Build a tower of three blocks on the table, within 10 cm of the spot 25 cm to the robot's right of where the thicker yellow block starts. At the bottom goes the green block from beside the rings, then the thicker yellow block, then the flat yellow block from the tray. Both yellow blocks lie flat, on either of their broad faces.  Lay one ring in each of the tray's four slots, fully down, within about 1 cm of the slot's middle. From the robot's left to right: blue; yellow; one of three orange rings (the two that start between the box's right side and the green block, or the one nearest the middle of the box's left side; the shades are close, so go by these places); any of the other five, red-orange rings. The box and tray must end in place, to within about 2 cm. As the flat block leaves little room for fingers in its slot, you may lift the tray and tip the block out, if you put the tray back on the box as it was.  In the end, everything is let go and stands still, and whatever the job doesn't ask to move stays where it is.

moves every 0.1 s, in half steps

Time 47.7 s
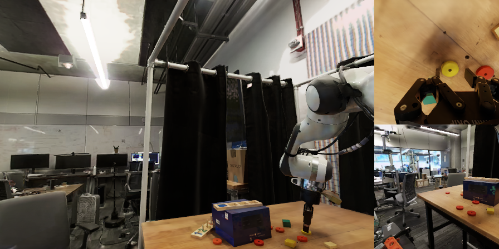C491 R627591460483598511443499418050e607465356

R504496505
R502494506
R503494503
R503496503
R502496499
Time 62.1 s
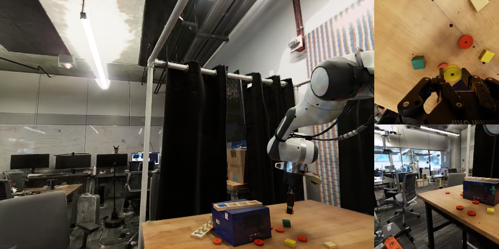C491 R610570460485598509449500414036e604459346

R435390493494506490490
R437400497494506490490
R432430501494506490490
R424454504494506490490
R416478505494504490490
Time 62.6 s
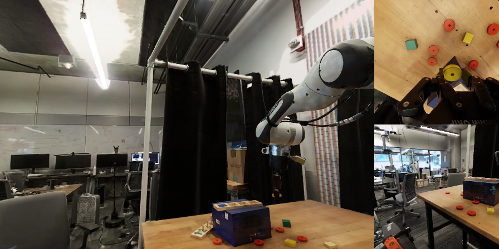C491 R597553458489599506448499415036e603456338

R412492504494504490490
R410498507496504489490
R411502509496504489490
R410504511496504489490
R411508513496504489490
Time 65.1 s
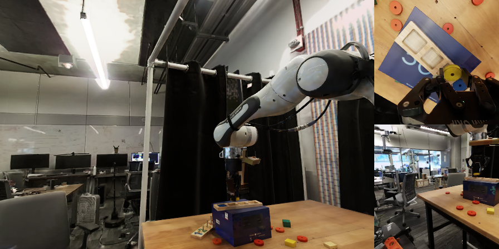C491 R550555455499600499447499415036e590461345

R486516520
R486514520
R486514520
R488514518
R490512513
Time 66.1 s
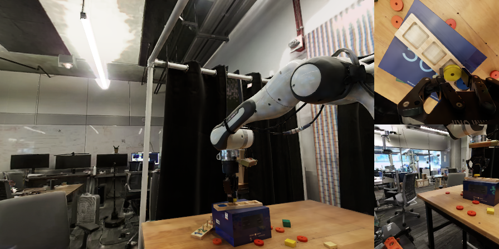C491 R548557458501600500445501416036e587463347

R503498497
R503498497
R503498497
R503498497
R503498497
R503498497
R503498497
R502498495
R502500495
R502500495
R502500495
R500502496
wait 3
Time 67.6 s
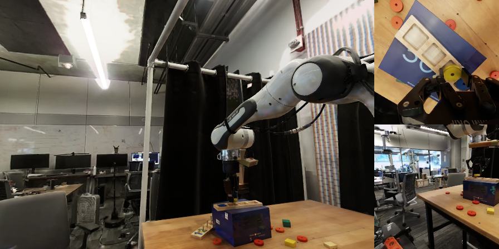C491 R549557457501600500445501416036e588462347

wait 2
R502506499
R503512501
R504514500
R503514501
R501514502
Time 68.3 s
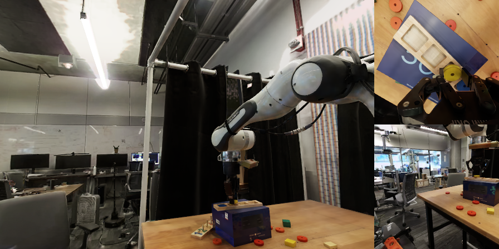C491 R549559457501600500445501416036e588462347

R500510504
R496508506
R493506509
R491508510
R491510510
R493510509
R493510509
R492510507
R492510507
R492510507
R493510509
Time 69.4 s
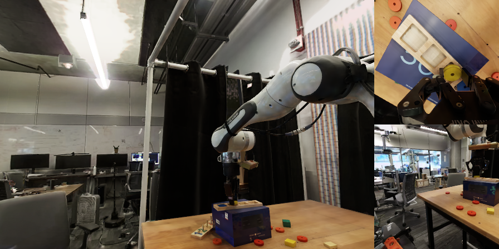C491 R549560457501600500445501416036e588463347

R495508508
R495504508
R496504506
R495504504
R497502503
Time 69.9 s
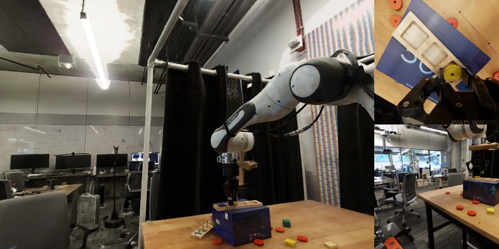C491 R548561458501600501445501416036e587463348

R498502501
hold
hold
R501502497
R501502497498500501514
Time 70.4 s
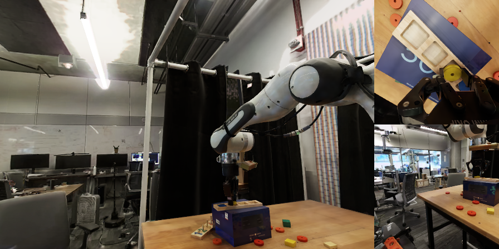C491 R548561458501600501445501416036e587463348

R501502497498498501514
R501502497498498501514
R501500497498500501509
R514482497
R527466498
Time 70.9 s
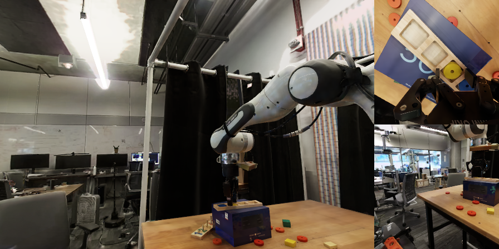C491 R548561458500600500446500416050e587464349

R554460501
R576456503503500503500
R592460501504500505500
R598464494505500509500
R599470485505500509500
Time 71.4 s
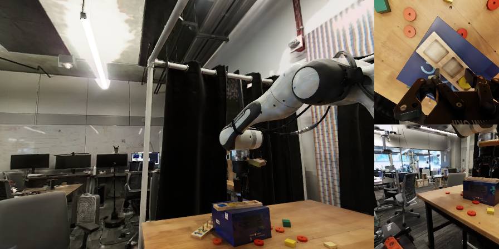C491 R562558462499600500445500416050e591463349

R597476484506500510500
R593480485509500512500
R592484488511500511500
R593488490511500511500
R591492490511500511500
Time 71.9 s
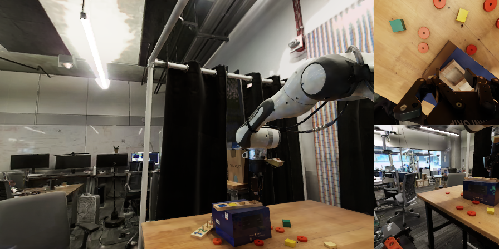C491 R580558463494600502445498416050e597460347

R588500494513500510500
R585508497513500510500
R575524499512500508500
R567536502510500509500
R553552505510500509500
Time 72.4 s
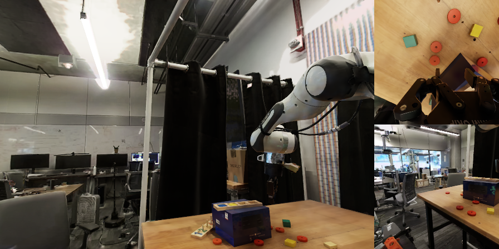C491 R595563464488599505445498417050e600461348

R543566511510500509500
R533576513511500506500
R527580513510500505500
R516554509510500503500
R509546507508500503500
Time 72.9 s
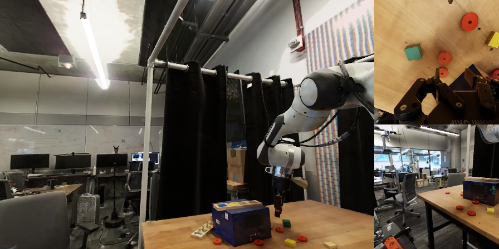C491 R601578467484598508445498417050e600464354

R505538507508500503500
R504526505508500503500
R505524502507500502500
R507522502506500500500
R504518500506502500500
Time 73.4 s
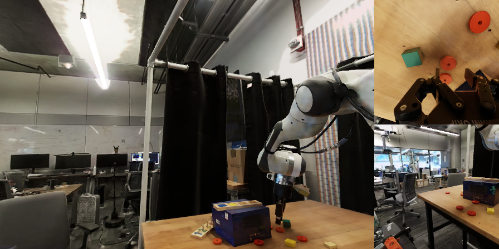C491 R601586468483598509445497417050e600467358

R504514500506502500500
R504510499506500500500
R504508499506500500500
R504502499506500500500
R504502499506500500500
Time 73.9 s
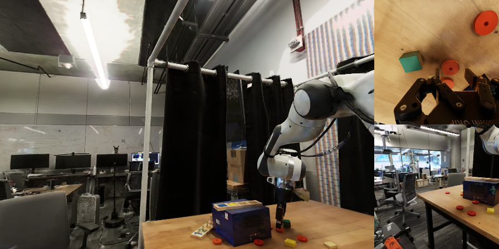C491 R602590468483598509445498417050e599468360

R504504499506500500500
R503502497
R503498497
R503494497
R503490497
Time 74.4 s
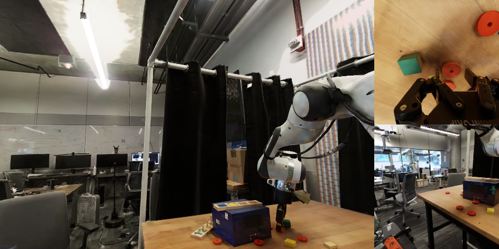C491 R602592468483598509445498417050e599469360

R503488497
R502488495
R499486492
R497486493
R497488493
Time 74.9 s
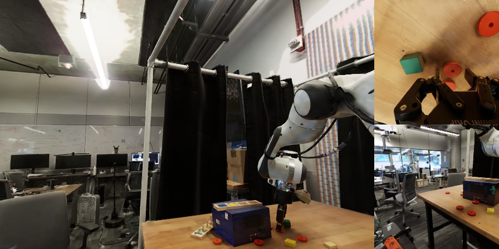C491 R602591468483598511445500417050e599468360

R498492494
R500498496
R502502499
hold
R501502504
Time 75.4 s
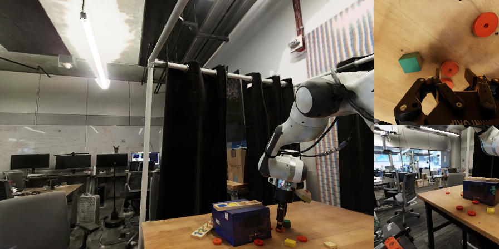C491 R602590468482598512445500417050e600467358

R501502504
R501502504
R501502504
R501502504
R501502504
R501502504
R501502504
R501502504
R501502504
R501502504
R501502504
R501502504
R500508504
R500516504
R500520504
R500520504
R497514503
R497508503
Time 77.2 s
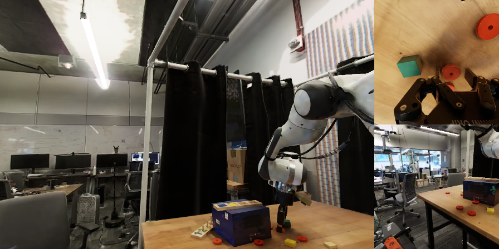C491 R602593468483598511445500417050e599468360

R495502504
R495500504
R497500503501500502495
R497500503501502502495
R499502503501502502495
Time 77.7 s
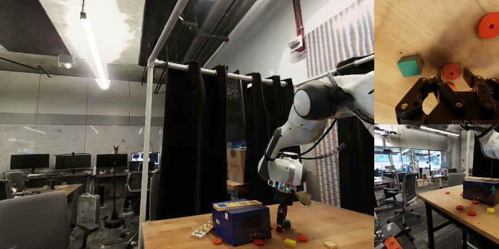C491 R602593468483598511445500417045e599469360

R498502501
hold
hold
hold
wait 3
R500500500500500500460
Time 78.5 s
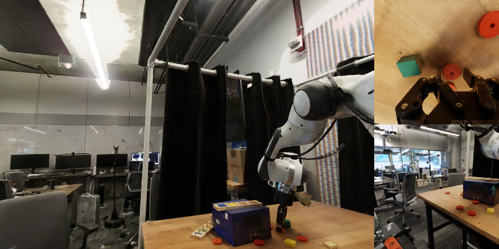C491 R602593468483598512444500417044e599469360

R500500500500500500460
R500500500500500500460
R500500500498500501464
R500500500498500501464
R500500500498500501464
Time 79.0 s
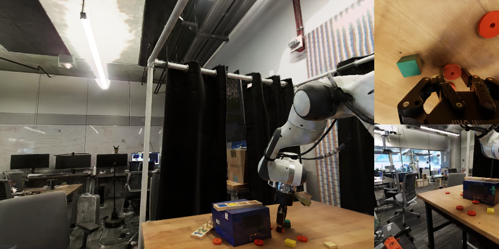C491 R602593468483598512444500417036e599469360

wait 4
R497478497
R495456498
R489416498499500496490
R484380493495500493490
R473350487493500488490
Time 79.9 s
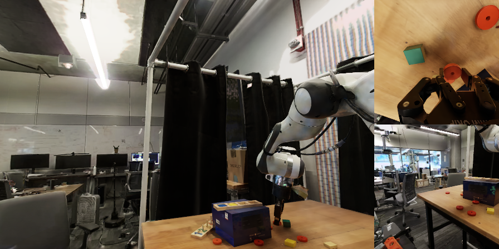C491 R600584470483598510446499416036e599467358

R464336484492502486490
R452346480492504486490
R446364476492504484490
R440398474492504484490
R438424473492506486490
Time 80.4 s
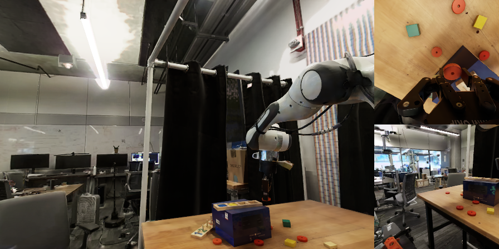C491 R588558469489599505448499415036e598462349

R433448472492506486490
R430462469494506485490
R426474469494506485490
R423480468494504485490
R448484475498506488490
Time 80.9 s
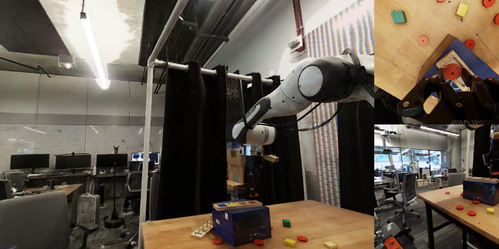C491 R573553464494600501448498414036e595461347

R455490479498506488490
R463496482498506490490
R473498485498506490490
R473502487500506489490
R477506490501506491490
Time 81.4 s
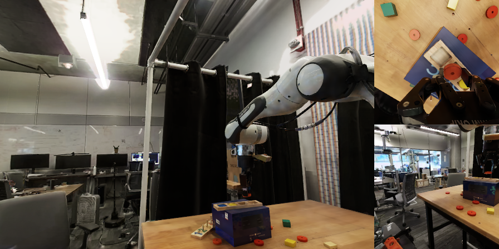C491 R565553462496600500448498414036e592461347

R479508491501506491490
R484512493501506491490
R490514495502506493490
R492516497502506493490
R495512498502506493490
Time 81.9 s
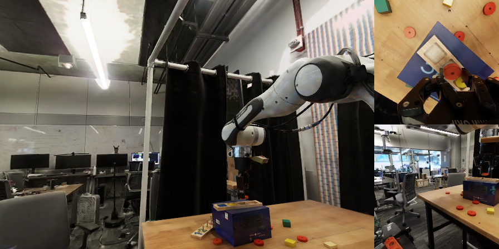C491 R561555460497600498448497415036e591462347

R496514500504506494490
R496514500504506494490
R498514501504506494490
R499510503504504494490
R501508502505504496490
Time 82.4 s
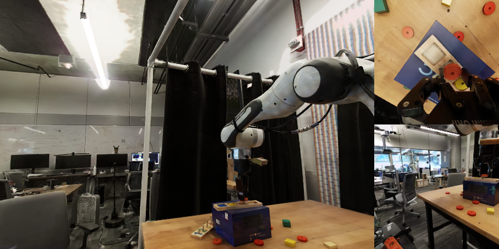C491 R561557460498600497448496415036e591462348

R501504504507504495490
R501502504507504495490
R501502502507504495490
R501502502505504496490
R502502499505504496490
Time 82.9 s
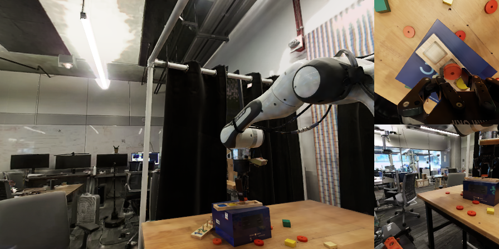C491 R561557461499600499448498415036e590462348

R501502497503504497490
R502500495
R502498495
R505496496
R505494496
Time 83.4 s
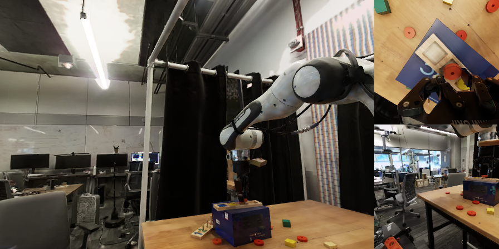C491 R561558461500600500446500416036e590462348

R503494497
R501502497
R501510497
R500512500
R501514502
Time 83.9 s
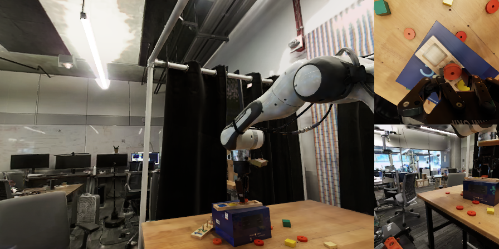C491 R561558460500600500446500416036e590462347

R499514503
R496512506
R492512507
R491510510
R489510511
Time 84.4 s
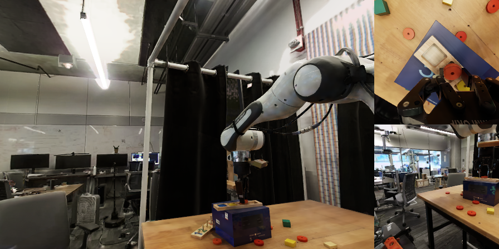C491 R561559460500600500446500416036e590462347

R491512510
R494512511
R494512511
R495512510
R495512510
R495512510
R495508510
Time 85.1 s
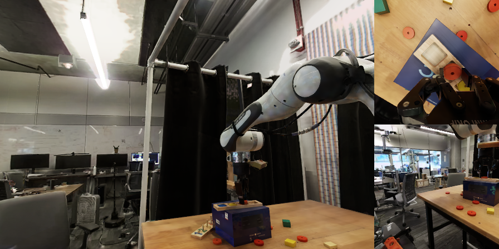C491 R561560460500600500446500416036e590462348

R495506508
R496506506
R495504504
hold
hold
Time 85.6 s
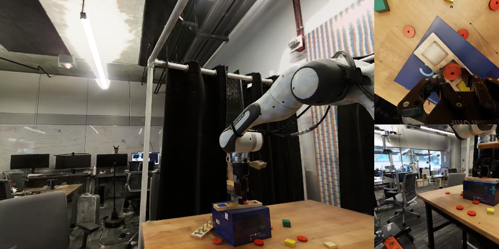C491 R560561461500600501446501416036e589463349

hold
hold
hold
hold
R501500497498500501514
R501500497498500501514
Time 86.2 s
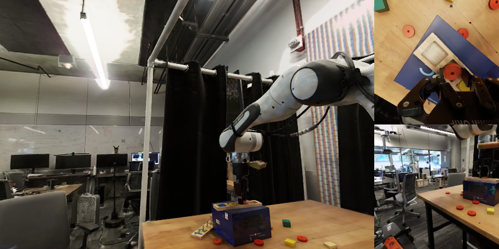C491 R560561462500600500446500416039e589463349

R501500497500500500514
R501498497500498500508
R513482495
R527466492
R551462482
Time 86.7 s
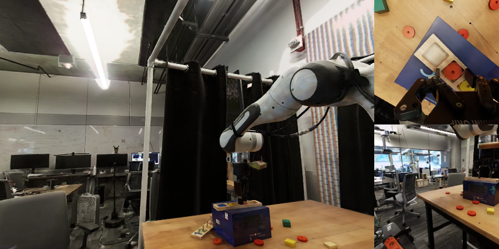C491 R561561462500600500445499416050e590463349

R572458474503498501500
R588464466504498505500
R596472454505498507500
R596486448507496508500
R590496446510496509500
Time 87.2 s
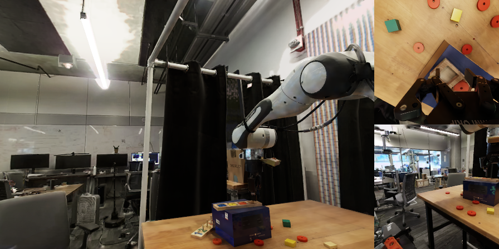C491 R577558460498600500444499417050e595460345

R581514449511496511500
R573528450511496511500
R567540452511496513500
R562546456511498513500
R561548459511498513500
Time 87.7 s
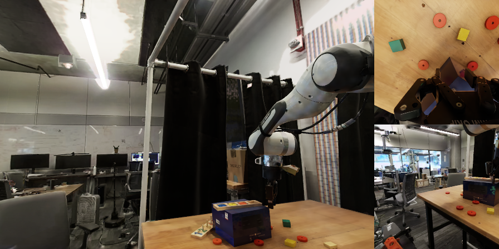C491 R591566455493600503444498417050e601457341

R559548460513498510500
R560546462513496510500
R558546462513496510500
R558544462513496510500
R557544465513498510500
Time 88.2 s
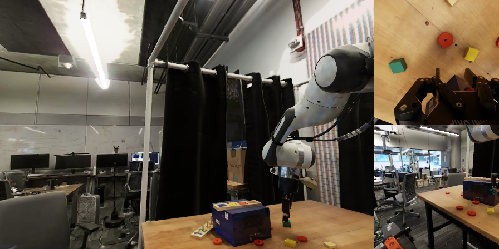C491 R603578451487599507444498417050e603457341

R539528474512498508500
R534528478508498505500
R530526482508496503500
R525522486508496503500
R525522488507498502500
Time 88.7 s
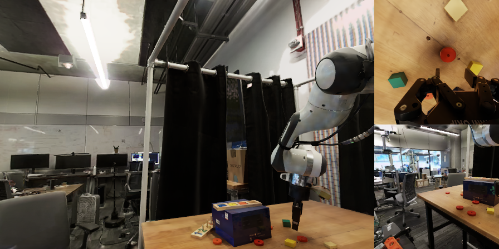C491 R609584448483598509444498417050e604458342

R524520489508498499500
R520518490508498499500
R515516490506496500500
R513514490506496500500
R514512492506498500500
